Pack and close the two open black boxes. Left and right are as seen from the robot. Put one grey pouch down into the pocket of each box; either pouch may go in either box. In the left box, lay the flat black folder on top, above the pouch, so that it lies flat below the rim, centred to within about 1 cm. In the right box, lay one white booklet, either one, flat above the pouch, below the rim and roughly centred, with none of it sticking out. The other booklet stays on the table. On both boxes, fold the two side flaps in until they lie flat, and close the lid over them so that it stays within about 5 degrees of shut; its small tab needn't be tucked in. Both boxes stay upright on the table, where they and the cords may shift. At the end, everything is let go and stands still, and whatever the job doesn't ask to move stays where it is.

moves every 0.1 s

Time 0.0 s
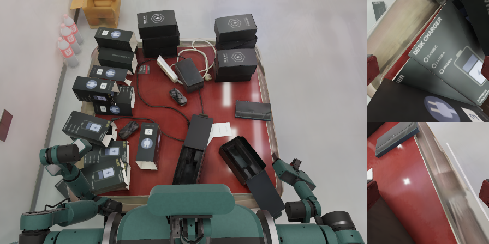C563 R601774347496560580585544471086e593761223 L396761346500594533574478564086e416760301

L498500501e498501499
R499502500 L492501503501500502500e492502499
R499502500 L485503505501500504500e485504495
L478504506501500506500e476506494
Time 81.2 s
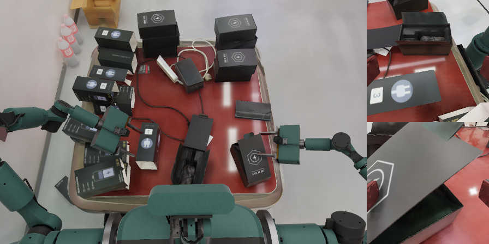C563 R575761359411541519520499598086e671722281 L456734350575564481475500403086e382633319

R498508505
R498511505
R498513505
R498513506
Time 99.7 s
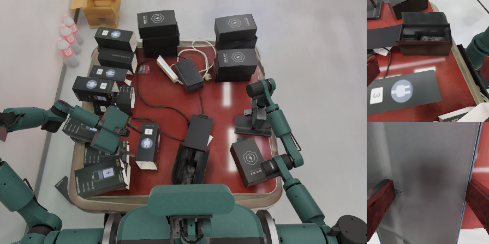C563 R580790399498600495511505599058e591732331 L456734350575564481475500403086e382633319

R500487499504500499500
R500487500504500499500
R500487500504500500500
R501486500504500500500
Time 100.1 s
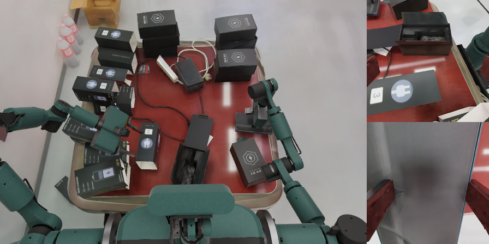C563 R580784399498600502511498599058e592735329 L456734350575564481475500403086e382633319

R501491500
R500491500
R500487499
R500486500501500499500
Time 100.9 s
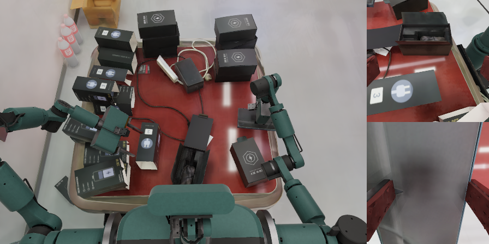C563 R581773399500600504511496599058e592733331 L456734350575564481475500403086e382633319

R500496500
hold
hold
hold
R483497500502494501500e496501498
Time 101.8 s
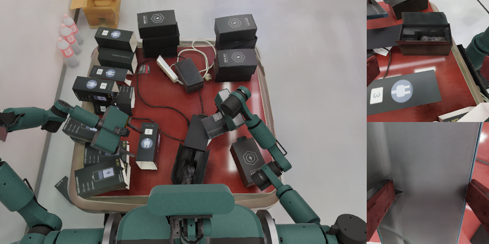C563 R531762385483597518450476583058e580735326 L456734350575564481475500403086e382633319

R377476420510450507500e465504484
R424485439506467505500e477502488
R474495476502488502500e492501496
R497500496
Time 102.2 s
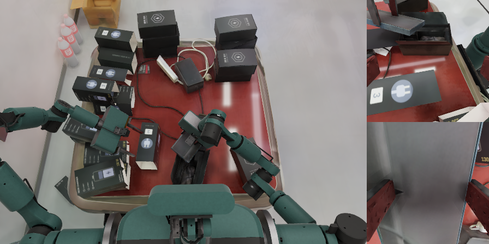C563 R504757365470594516424467555058e570735322 L456734350575564481475500403086e382633319

hold
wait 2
R493502483497492493500e490491502
R484503447491477479500e468472504
R487499427489469469500e454460501
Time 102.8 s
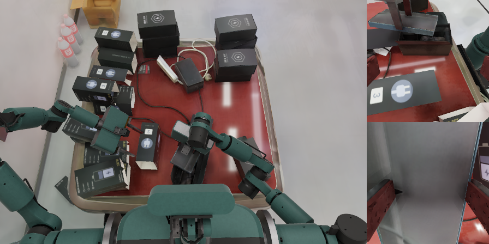C563 R501758350489599503408489538058e564730323 L456734350575564481475500403086e382633319

R496494445492477474500e462467497
R500495477497491489500e483485498
R501498497
hold
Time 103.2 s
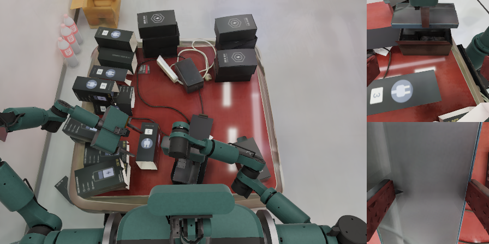C563 R500757340505600498403505524058e556723322 L456734350575564481475500403086e382633319

hold
hold
R500506500501500504500
R501512500502500508500
R502514499503500509500
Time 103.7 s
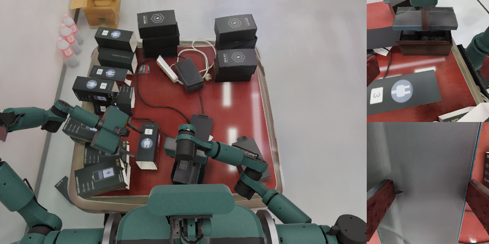C563 R500759340497600500403498524058e559728321 L456734350575564481475500403086e382633319

R501511499502500506500e505524486
R501511500500501503500e498519485
R500513499500501503500
R500514499
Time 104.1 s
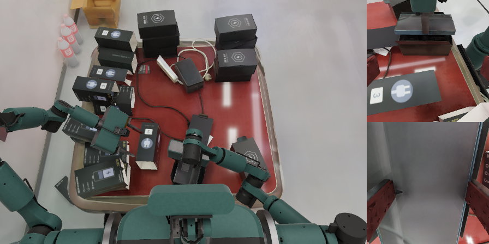C563 R501765340492600501404492525058e561736317 L456734350575564481475500403086e382633319

R501513500501500502500
R501512500
R500513500e499509490
R500513500e497509490
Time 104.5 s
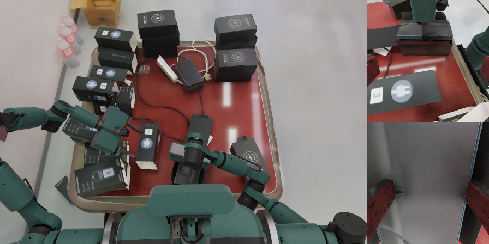C563 R501770340490600502404490525058e563739314 L456734350575564481475500403086e382633319

R500512499
R500508500
R500502500500500499514
R500500500500500500509
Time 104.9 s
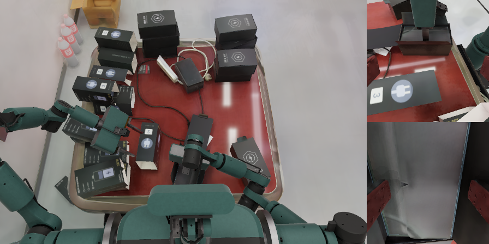C563 R501773340490600502404490525068e563741313 L456734350575564481475500403086e382633319

hold
hold
hold
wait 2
R500494500
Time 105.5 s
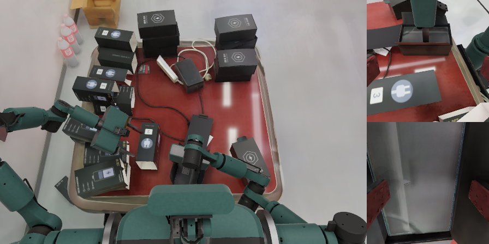C563 R501772340490600502404490525068e563741313 L456734350575564481475500403086e382633319

R500488500
R503487501499499498500
R506488502499499496500
R506488503499500495500e489492501
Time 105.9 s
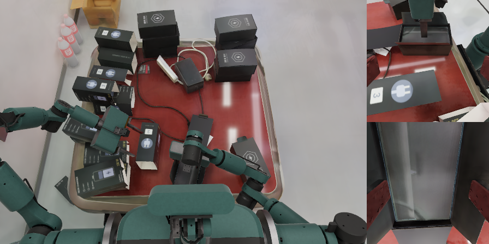C563 R503767341494600501403494525068e561737315 L456734350575564481475500403086e382633319

R506488503499500496500e488492500
R506488502499500496500
R504493502
R501498501
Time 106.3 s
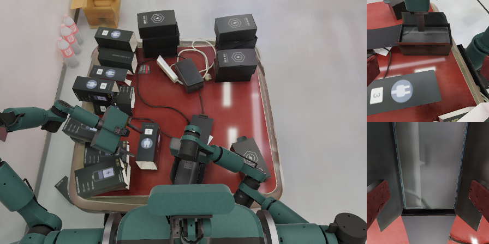C563 R505763342499600500403499525068e558734315 L456734350575564481475500403086e382633319

hold
hold
hold
R494500502500500500510
R488500503500500500510
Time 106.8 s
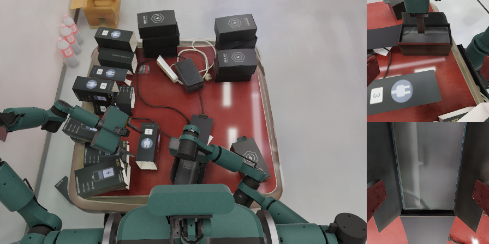C563 R504764342499600500403499525074e558734315 L456734350575564481475500403086e382633319

R487500504
R488503504500500500508
R488505503500500500508e489498493
R491505503e489499492
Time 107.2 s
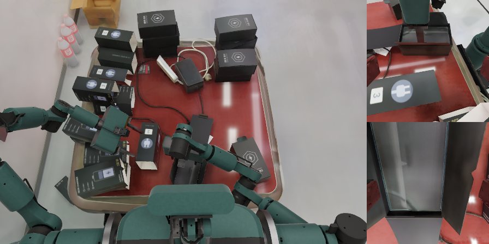C563 R498765344499600500403499525085e554732314 L456734350575564481475500403086e382633319

R496508501
R500512500
R501513500
R507507498500500500482
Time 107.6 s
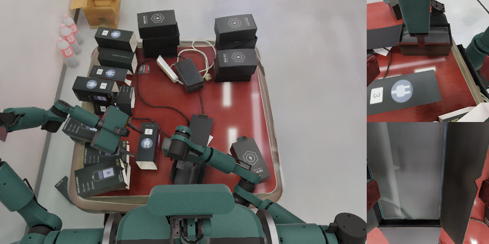C563 R498769344499600500403499525085e553733313 L456734350575564481475500403086e382633319

R512502496500500500482
R512500497500500500494e503510493
R511505498500500500473e502511491
R510510498500500500473
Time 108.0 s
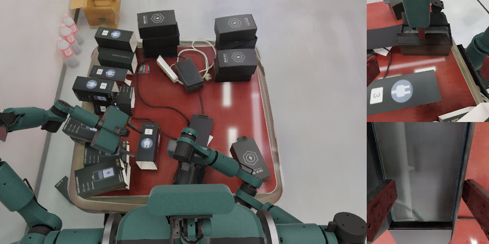C563 R503771343499600500403499525050e556738310 L456734350575564481475500403086e382633319

R508509498500500500487
R504510499500500500490
R502513499500500500492
R501513499
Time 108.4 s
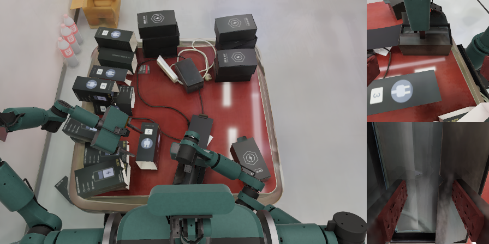C563 R505775342499600500403499525037e558741309 L456734350575564481475500403086e382633319

R503502499500500500509
R504490499500500500509
R504487500
R504487500
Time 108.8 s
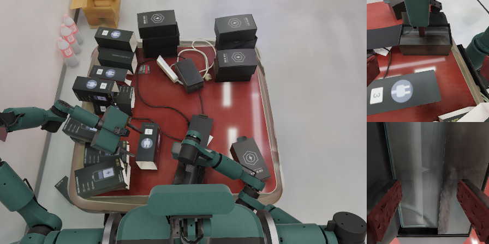C563 R506773342499600500403499524046e558741309 L456734350575564481475500403086e382633319

R504487499
R504487498
R504487499
R503490499
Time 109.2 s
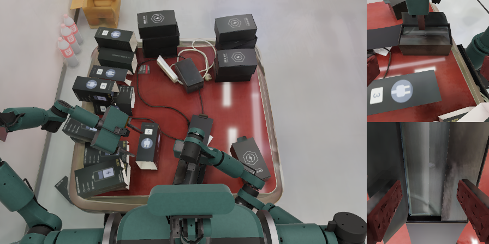C563 R508767342499600500403499524046e558740310 L456734350575564481475500403086e382633319

R506493498500500500539
R510494497500500500540
R512494497500500500525
R507497498500500500506
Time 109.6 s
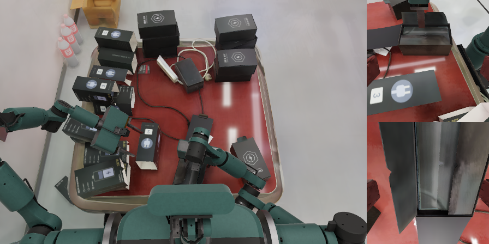C563 R511764341499600500403499524086e559740310 L456734350575564481475500403086e382633319

R502506500e499505494
R501512500e501507493
R501514499
R501509500
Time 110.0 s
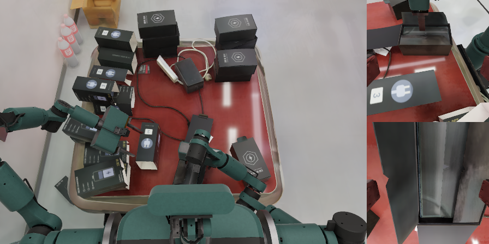C563 R512769340499600500403499524086e559743308 L456734350575564481475500403086e382633319

R495504502500500500485
R489502503500500500485
R488502503500500500494
R489505503500500500470
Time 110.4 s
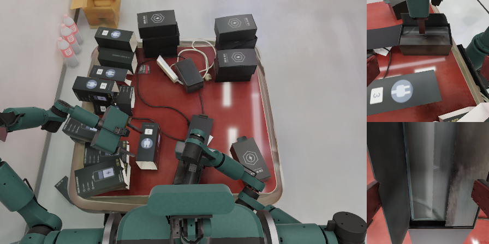C563 R509770341499600500403499525065e558742308 L456734350575564481475500403086e382633319

R490507503500500500470
R491507503500500500485
R494509502500500500490
R498512501500500500491
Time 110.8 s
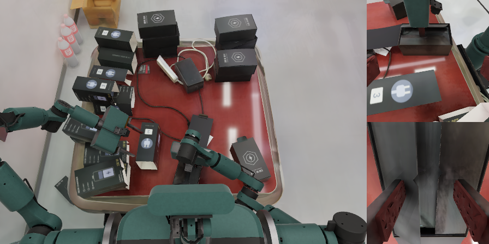C563 R505774342499600500403499525039e557741308 L456734350575564481475500403086e382633319

R499514500
R499509500
R500497500500500500524
R500488500500500500524
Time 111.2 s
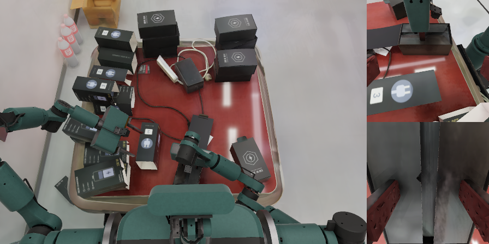C563 R505775342499600500403499525055e557742308 L456734350575564481475500403086e382633319

R500486500500500500511
R500486500
R500492500
R500492500500500500525
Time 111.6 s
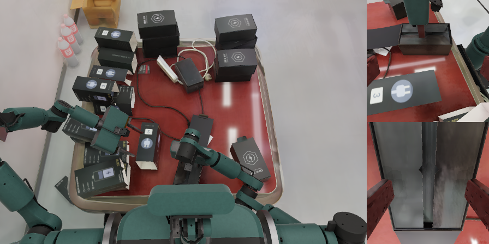C563 R505771343499600500403499524061e556740309 L456734350575564481475500403086e382633319

R500487500500500500525
R499486500500500500511
R500486500
R500491500
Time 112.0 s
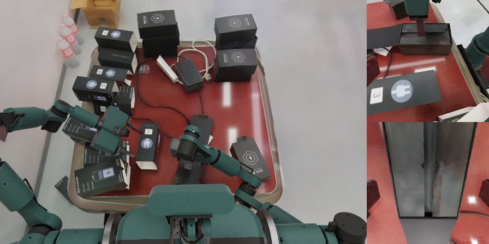C563 R505765342499600500403499524086e555737310 L456734350575564481475500403086e382633319

R499497500e495500496
Re496501495
hold
hold
